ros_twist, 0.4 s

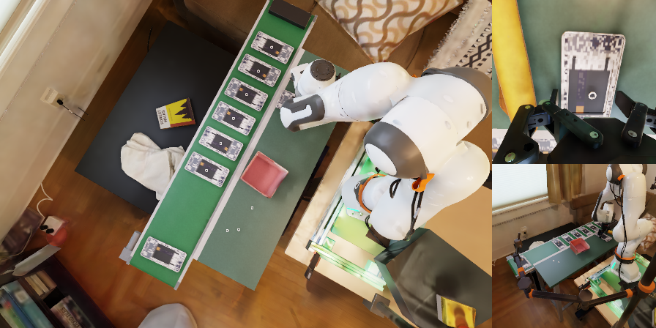R 373 -180 296, 0 0 -100, -13 99 0, 89. Camera 374 217 1407, 5 -8 -100, -85 -52 0

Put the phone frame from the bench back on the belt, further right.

twist: {linear: {x: 0.000, y: 0.000, z: 0.000}, angular: {x: 0.00, y: 0.00, z: 0.01}}
gripper: {position: 0.085}
